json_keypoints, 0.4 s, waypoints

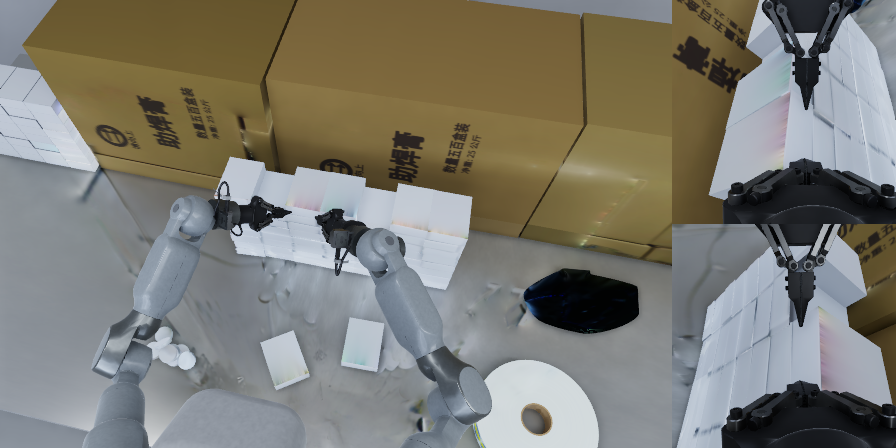R 718 56 312, 51 62 -60, 73 5 68, 2. L 716 134 315, 53 -66 -53, -73 -5 -68, 2. Camera 7 -169 1511, 50 12 -86, 22 -98 -1
{"right": {"points": [656.5, -18.2, 383.6, 709.9, 55.6, 304.7, 725.7, 56.8, 319.5]}, "left": {"points": [652.2, 213.8, 377.8, 708.1, 133.9, 307.1, 724.4, 135.0, 322.2]}}

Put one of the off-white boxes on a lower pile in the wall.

{"right": {"points": [648.2, -19.5, 385.0, 701.6, 54.0, 305.8, 718.2, 55.2, 321.3]}, "left": {"points": [644.5, 214.6, 378.1, 701.1, 135.3, 307.2, 717.5, 136.4, 322.5]}}
